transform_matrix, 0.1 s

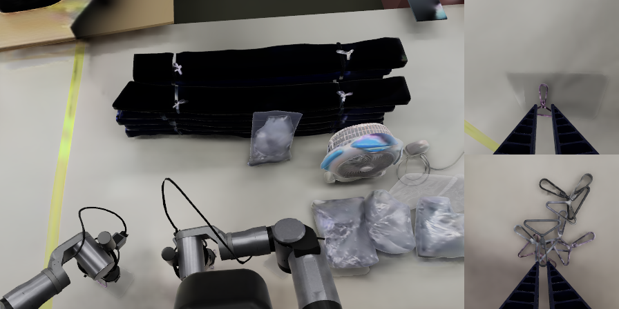R 258 60 39, 7 4 -100, 50 -86 0, 13. L 272 369 32, 3 12 -99, -57 -82 -12, 21. Camera 50 -44 1299, 44 -2 -90, -8 -100 -1
right matrix: 0.862 0.503 0.069 0.258 0.501 -0.864 0.042 0.060 0.081 -0.001 -0.997 0.039; gripper: 0.013
left matrix: 0.824 -0.567 0.026 0.272 -0.565 -0.816 0.123 0.369 -0.049 -0.117 -0.992 0.032; gripper: 0.021

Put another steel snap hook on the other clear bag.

right matrix: 0.861 0.503 0.074 0.260 0.501 -0.864 0.045 0.053 0.086 -0.001 -0.996 0.062; gripper: 0.000
left matrix: 0.822 -0.569 0.033 0.267 -0.568 -0.814 0.123 0.366 -0.043 -0.119 -0.992 0.057
